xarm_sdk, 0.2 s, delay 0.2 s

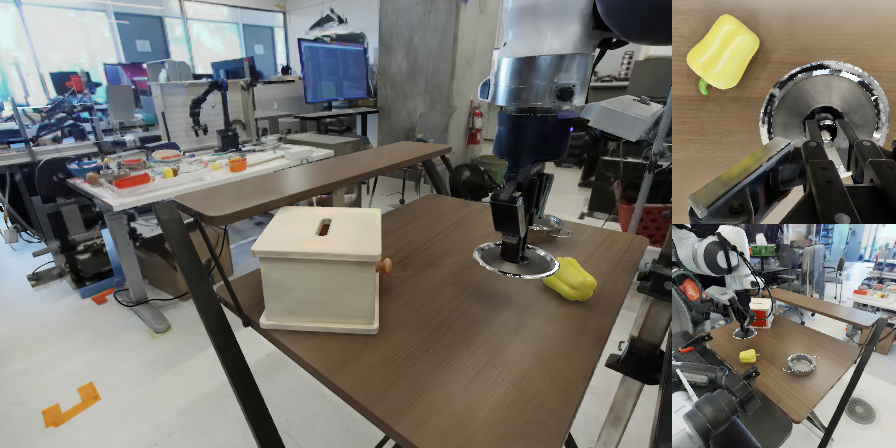R 488 126 85, -1 0 -100, -6 100 0, 17. Camera 342 559 287, 69 -62 -37, -68 -73 -4
arm.set_servo_cartesian([487.7, 125.8, 84.7, -179.8, -0.5, -176.5])
arm.set_gripper_position(166)

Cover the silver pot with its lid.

arm.set_servo_cartesian([519.8, -6.5, 88.0, -180.1, -0.2, -175.2])
arm.set_gripper_position(0)
